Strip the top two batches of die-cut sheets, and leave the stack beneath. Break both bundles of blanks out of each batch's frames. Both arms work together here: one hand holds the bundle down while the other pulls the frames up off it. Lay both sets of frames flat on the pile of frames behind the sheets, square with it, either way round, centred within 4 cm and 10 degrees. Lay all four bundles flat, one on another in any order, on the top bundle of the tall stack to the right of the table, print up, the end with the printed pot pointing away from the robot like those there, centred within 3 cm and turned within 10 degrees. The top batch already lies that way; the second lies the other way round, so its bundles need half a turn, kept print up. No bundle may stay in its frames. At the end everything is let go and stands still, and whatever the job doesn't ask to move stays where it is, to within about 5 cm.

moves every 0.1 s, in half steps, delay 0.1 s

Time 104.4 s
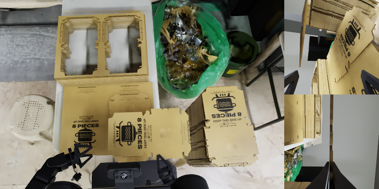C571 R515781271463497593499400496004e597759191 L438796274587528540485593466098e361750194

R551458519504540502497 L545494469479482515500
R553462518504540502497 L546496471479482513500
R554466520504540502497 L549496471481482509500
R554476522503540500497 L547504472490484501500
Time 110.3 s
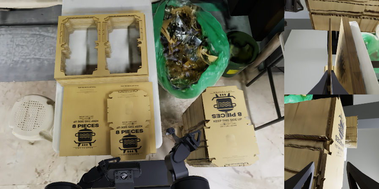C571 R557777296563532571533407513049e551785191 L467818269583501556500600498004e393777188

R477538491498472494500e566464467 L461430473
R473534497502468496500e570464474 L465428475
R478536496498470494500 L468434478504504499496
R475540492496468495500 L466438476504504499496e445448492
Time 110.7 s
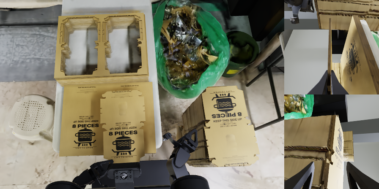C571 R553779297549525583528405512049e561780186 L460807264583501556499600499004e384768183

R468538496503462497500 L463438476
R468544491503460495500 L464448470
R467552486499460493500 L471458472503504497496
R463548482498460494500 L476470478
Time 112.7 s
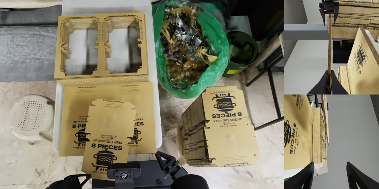C571 R511787272425499566505400504049e599757194 L438790247592500539501600499004e361741185

R465520459500466494500 L492498507503530500496
R476518466500472494500 L494500505501524502496
R481520472499478493500 L494500502501518502496
R484518472498480494500 L496500501500518500496
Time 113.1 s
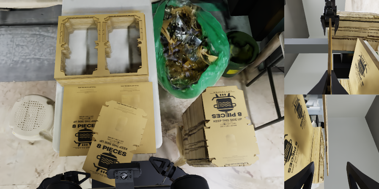C571 R504787266413498549503400501049e601759200 L438790248598499521501600500004e357741194

R486516475498482494500 L495498504500516500496
R490518477498486494500 L494500505501512502496
R492518478498486494500 L493498504501510502496
R492518478498486494500 L494500502498510501496
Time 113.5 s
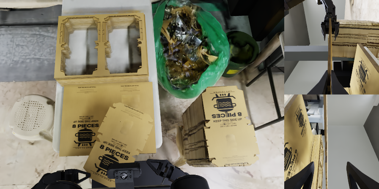C571 R501788264409498541502400500049e601760202 L438790248599499511501600500004e356742198

R496516483498490494500 L493498504498508501496
R498518486496494495500 L493498504501520502496
R501518486496496495500 L494500502501536502496
R502518487496496495500 L492500509501540502496
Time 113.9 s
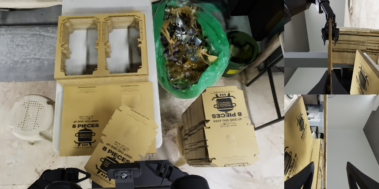C571 R499788262407498537502400499049e601760203 L438790247600499502501600499004e355743201

R504516489496496495500 L492500512501538502496
R502514490496496495500 L492500507501520502496
R502514490496496495500 L495498507
R503510492 L496500498
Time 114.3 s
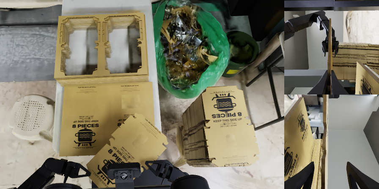C571 R499788262407499537501400499049e602760204 L438791249597500477500600500004e355746210

R502508496 L495500497
R500504497 L495500497
L496498498
L496500498
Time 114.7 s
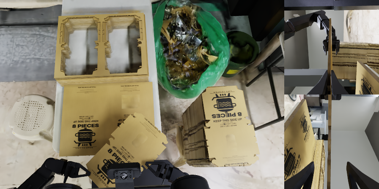C571 R499790261407500536500400500049e602760204 L438790249598499478501600501004e355746210

hold
hold
hold
R499502498500500500460
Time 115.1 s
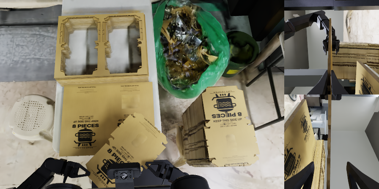C571 R499790261407500536500400500049e602760204 L438790249598500478500600501004e355746210

R499504498500500500460
R499504498500500500465
R498504501500502500486
hold
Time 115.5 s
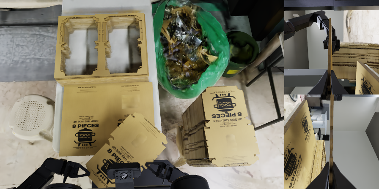C571 R499790261406501535499400501004e602760204 L437790249598500478501600501004e354746210

hold
L500500500498500501540
L500500500500500500540
L500500500500500500539
R497490500 L500500500498500501518
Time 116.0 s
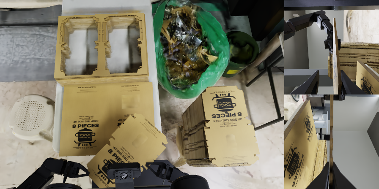C571 R500792261407503535497400501004e602760204 L437790249598499478501600501039e354746210

R497488500 L502500499498500501506
R497490500 L500500497
R497490500
R497492500
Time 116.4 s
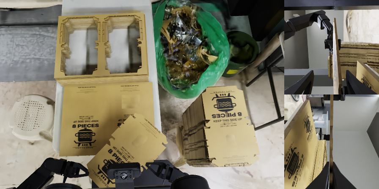C571 R500792261407502535498400501004e602760204 L437790249598500478501600501050e354745210

R499496498 L481502503
L462500509
R505496503498506501497 L439506515
R511492506500512500497 L425510523e481464533
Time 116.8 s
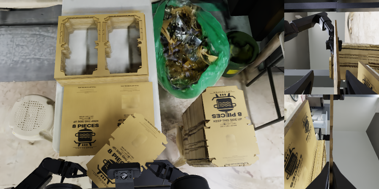C571 R500791261407502536498400500004e602759204 L434789249597497477503600500050e353743211

R508492503500510500497 L446512520e483472536
R518486506501520502497 L475514511500502506500
R530478516501534502497 L498506507
R534474515501538502497 L504504507
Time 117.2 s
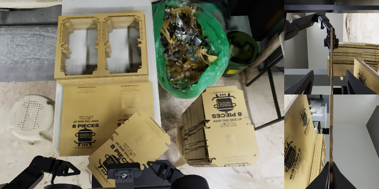C571 R502789263412501547499400500004e602758200 L425790250597500476500600499050e350738215

R530470514503538503497 L502504509e497498521
R533470517503540503497 L502504509e497496524
R533470517503540503497 L498506504
R534470515503540503497 L493502504
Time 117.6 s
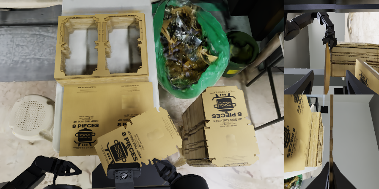C571 R509784266428499569499400498004e599755189 L426790251597498477502600500050e350739217

R534470518504540502497 L495500504
R536470517504540502497
R536472517503540503497 Le493486522
R536472517501540502497 Le494486524
